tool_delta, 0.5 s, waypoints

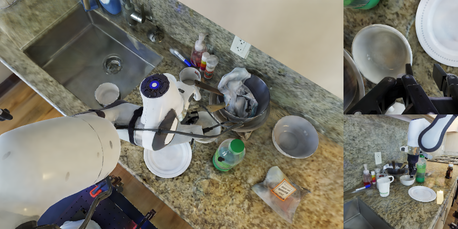R 42 811 274, 24 97 4, -96 24 -15, 36. Camera 933, 0 93 37, 100 0 0

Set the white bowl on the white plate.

R495492505501500498500
